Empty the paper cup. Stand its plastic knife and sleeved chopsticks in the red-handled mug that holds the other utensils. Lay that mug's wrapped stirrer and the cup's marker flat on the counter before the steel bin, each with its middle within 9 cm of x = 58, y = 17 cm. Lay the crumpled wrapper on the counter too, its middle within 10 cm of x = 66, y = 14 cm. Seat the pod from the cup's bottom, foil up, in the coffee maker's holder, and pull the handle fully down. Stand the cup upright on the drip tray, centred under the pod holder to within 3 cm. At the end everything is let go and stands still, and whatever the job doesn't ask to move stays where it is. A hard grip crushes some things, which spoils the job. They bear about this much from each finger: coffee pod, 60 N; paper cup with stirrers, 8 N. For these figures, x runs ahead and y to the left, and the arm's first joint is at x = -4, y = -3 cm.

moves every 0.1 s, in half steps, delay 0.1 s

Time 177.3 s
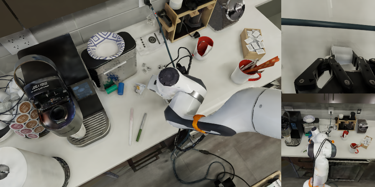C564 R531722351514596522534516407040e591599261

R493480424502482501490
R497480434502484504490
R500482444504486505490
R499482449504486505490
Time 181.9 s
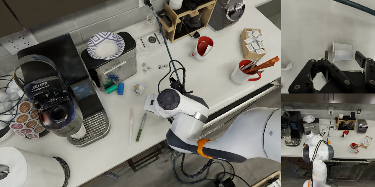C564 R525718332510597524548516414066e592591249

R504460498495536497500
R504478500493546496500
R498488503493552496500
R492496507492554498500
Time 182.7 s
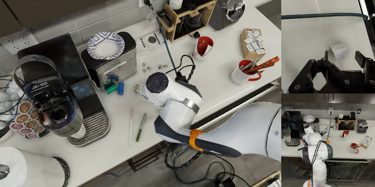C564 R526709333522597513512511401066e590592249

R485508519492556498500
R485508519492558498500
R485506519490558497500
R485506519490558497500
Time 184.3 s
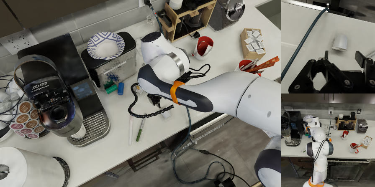C564 R524706340521594472421499438066e582609268

R489508512499528495500
R491508508500516496500
R493508505500510496500
R495506501500508496500
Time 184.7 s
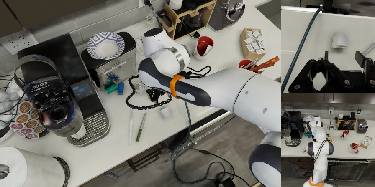C564 R523706341518593468415499448066e581612271

R496508502499508497500
R498508503499506497500
R498506503
R501504503
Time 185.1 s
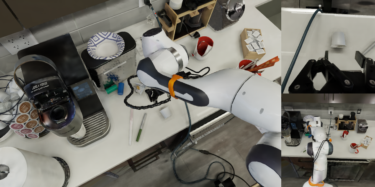C564 R522707341519593468413500450066e580612271

hold
hold
hold
hold
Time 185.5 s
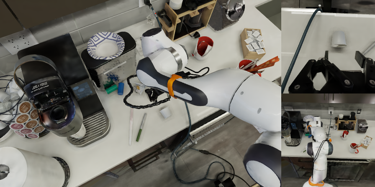C564 R522708342519593467413500451066e579613272

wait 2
R506522490
R510540483500502500500
R513550477
R512556479
R511552481
R509544484
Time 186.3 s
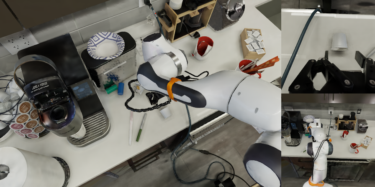C564 R523713339520592466413500451066e579613272

R507532488
R508526491
R508522491505502503500
R508522491505502503500
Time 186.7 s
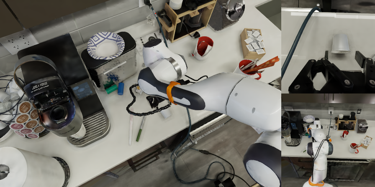C564 R524718338520592466413500451066e579613272

R508522491
R509520489
R508516491
R507510492
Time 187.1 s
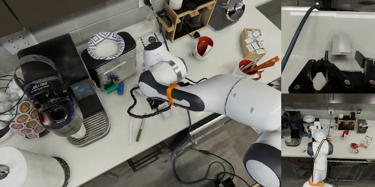C564 R524721337519592466412501452066e579613272

R506504494
R505502496
R505500496
R507500495
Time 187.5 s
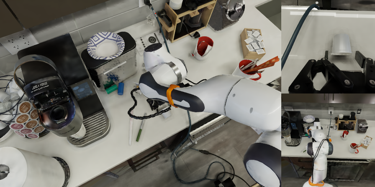C564 R524722337519592466412500452066e580613272

R508496493
R506496494
R503496495
hold
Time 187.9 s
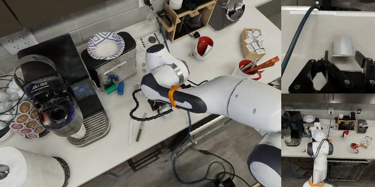C564 R525722336518593468412501452066e581611270

hold
R496502502
R496502502
R496502502
R496502502
R496502502
R496502502
R496502502
R496502502
R498502503
R498502503
R498504503
R498504503
R498502503
R498502503
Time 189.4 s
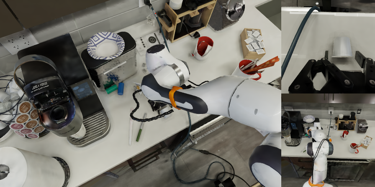C564 R525722336518593468412500452066e581611270

hold
hold
hold
hold
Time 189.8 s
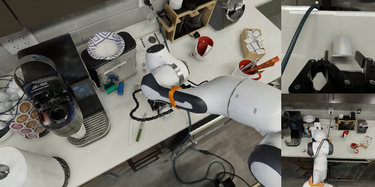C564 R525722336518593468412500452066e581611270

hold
R501498498498500499460
R501498498498500499460
R501498498498500499460
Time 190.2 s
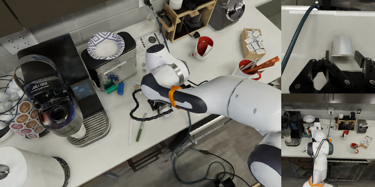C564 R525722336518593468412500452059e581611270

R502500497498500499460
R502500497498500499460
R502500497500500500460
R501500498500500500460
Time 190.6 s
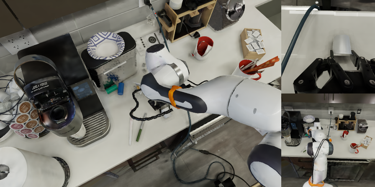C564 R525722336518593467412500452044e581611271

R501500498500500500460
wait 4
R500466493
R498432487
R492392477
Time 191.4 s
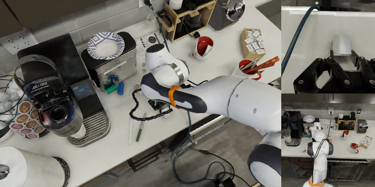C564 R525721336518593467412500452044e581611270

R487362470
R469354462510500506490
R452360459519498511490
R432378454531498515490
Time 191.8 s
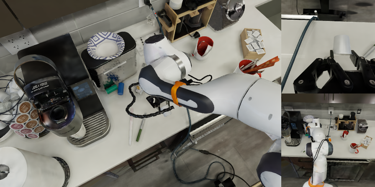C564 R521705333516593468413498451044e582605265

R420394447537498519490
R411406447544498523490
R410412448547498527490
R411414449547500527490
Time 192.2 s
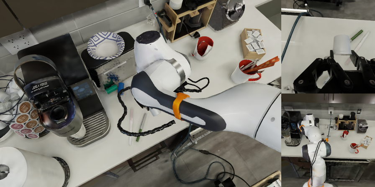C564 R506688328507598484414497449044e584597254

R413412450547500527490
R415412451547500527490
R416412454549498528490
R417412460550498526490
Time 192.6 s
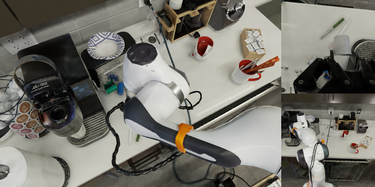C564 R489675321492600504415495447044e586590242

R418412462551498527490
R415410463551498527490
R413410462549498528490
R412410461549496528490
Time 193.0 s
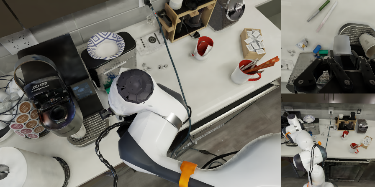C564 R476664316480595523417496445044e588587233

R410408460549496528490
R409410462548496530490
R407410461548496530490
R413416462546496529490
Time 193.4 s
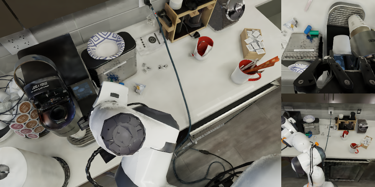C564 R458649309465582546418498443044e588586229

R416420466545494530490
R412434468540494527490
R407448470536494525490
R400460473531492522490
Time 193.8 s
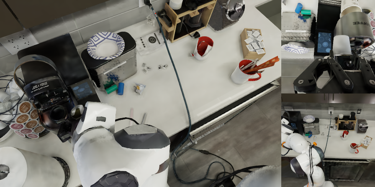C564 R447638304456565562419500442044e587586228

R417474480520492518490
R424492500512494511490
R434502518507494508490
R439504525506496506490
